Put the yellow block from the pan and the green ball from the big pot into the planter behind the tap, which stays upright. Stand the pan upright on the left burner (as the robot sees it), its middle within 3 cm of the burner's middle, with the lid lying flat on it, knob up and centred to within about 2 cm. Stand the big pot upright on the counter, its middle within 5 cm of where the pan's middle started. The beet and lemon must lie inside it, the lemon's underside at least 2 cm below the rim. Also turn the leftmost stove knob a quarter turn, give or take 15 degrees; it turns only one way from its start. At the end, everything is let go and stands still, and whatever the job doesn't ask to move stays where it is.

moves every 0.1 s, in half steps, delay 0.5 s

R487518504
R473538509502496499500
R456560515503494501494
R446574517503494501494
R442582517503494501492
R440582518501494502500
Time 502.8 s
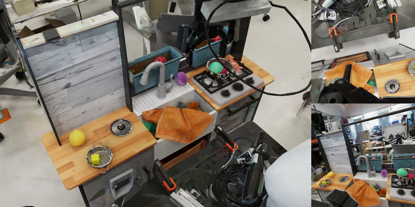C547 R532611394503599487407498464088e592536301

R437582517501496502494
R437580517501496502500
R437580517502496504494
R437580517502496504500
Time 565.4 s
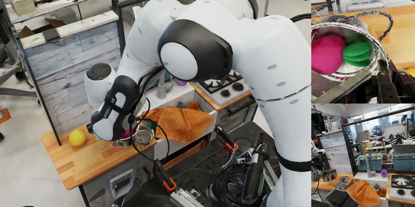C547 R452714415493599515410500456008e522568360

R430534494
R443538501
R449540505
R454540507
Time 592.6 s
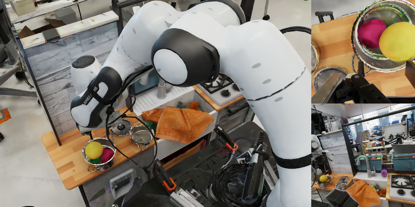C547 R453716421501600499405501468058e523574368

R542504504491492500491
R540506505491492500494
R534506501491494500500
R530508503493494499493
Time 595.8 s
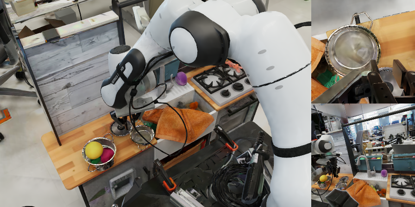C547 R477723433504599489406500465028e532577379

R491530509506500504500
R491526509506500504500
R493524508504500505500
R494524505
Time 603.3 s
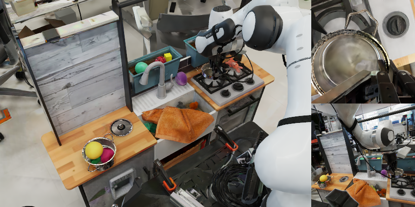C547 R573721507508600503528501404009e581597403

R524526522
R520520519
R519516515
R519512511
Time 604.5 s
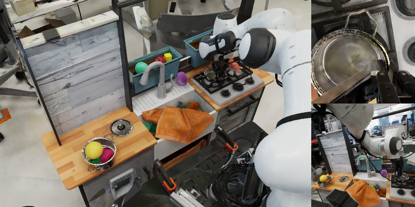C547 R577732512507600503535501406009e583611405

R510500506
R505500502499502498519
R503500501500502500519
R499500498500502500518
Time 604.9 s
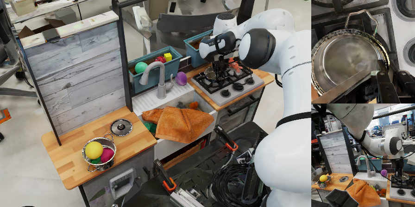C547 R578732512508600504535501406009e583612405

R499498498500502500509
R500496500
R498494501
R497496499
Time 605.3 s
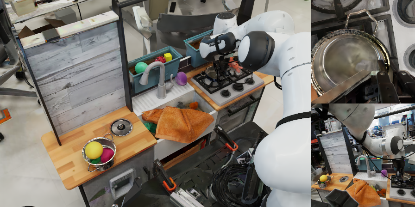C547 R579732513510599503535500406023e583613405

R499496498
hold
hold
hold
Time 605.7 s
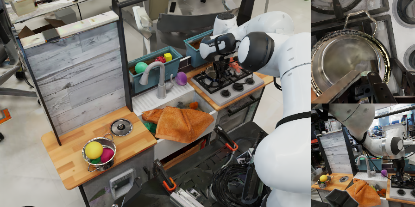C547 R579732513510599504535500406028e582614405

hold
hold
hold
hold
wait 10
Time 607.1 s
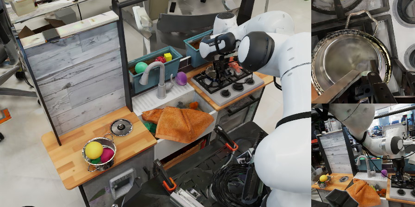C547 R579732513510599504534500406028e582613405

hold
R501482497
R501464493
R496436491500502500500
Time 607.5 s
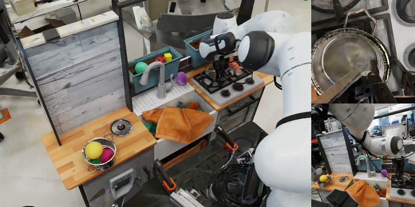C547 R579732513510599503535500406028e583612405

R490414489501504502500
R466424476500514504500
R446442462498524505500
R424472448497534508500
R412492443496538511500
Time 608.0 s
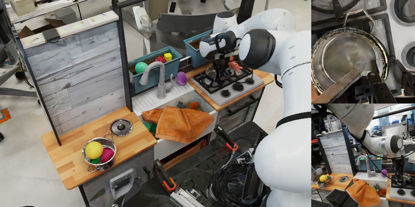C547 R579728513510599503534499406028e583609405

R404502445498540510500
R405504451501540511500
R406502454503542510500
R410500457503542512500
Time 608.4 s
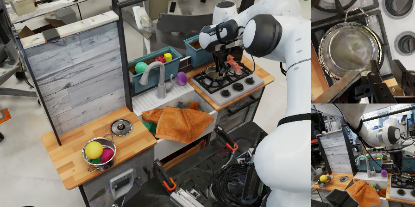C547 R574718510510599502525500403028e582599404

R413500458505542511500
R415498459504542509500
R416498461506542508500
R414498462506542508500
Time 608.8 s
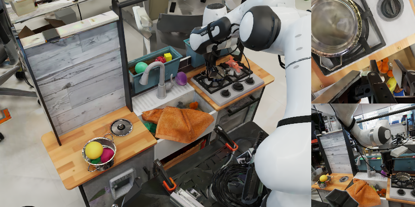C547 R560719501506600498505498400028e578593402

R414498462506542508504
R414498462506544508500
R415498463506544508505
R414496464508542507500
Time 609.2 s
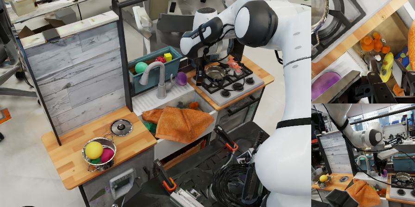C547 R547720494502600497484498401028e573588401

R414496466508542507500
R414496466508542507500
R414496466511542508500
R414498466511542508500
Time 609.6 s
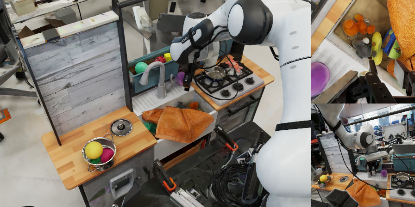C547 R533720485498600498461498408032e567584398

R414498466510542506500
R414496466510544506500
R414496469510544506500
R412496470510542506500
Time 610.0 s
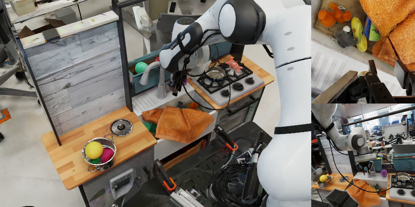C547 R522721479496600501444498417033e561581396

R412496470510542506500
R412496470510542506500
R412496470512542505500
R412496470512542505500
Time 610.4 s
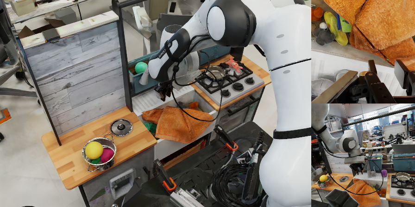C547 R510721472494600505428499431033e553579393

R410498471512542505505
R409498469512540505505
R407498470511540504500
R408500471512540503500
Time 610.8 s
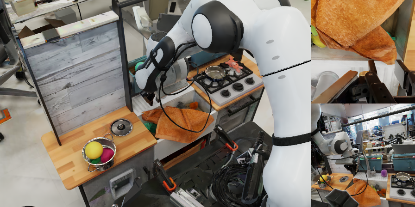C547 R497722465494599509415499448033e544578388

R430502485511528504500
R435506490511526504500
R442510495509524505500
R444512499509522505500
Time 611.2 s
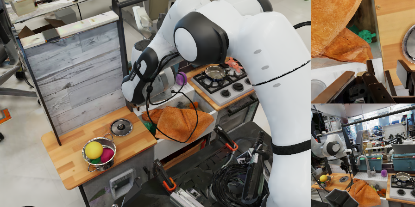C547 R485721458495599513405500467038e534578381

R447512501508516503500
R446512504508514503500
R447512506508512503500
R449514509508510503500
